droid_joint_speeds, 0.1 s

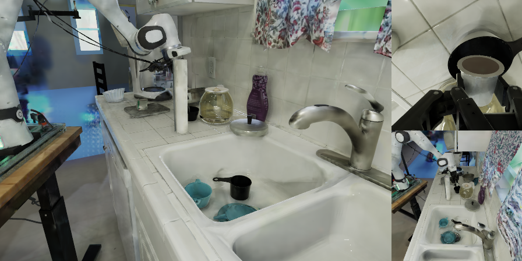R joints 31 27 -13 -110 -9 150 34, 656 206 107, 29 -8 -96, 10 99 -5, 39. Camera 675 -878 367, 2 93 -36, 100 -2 0

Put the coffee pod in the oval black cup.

[-0.03, 0.10, 0.03, 0.01, -0.01, 0.09, 0.01, 1.00]
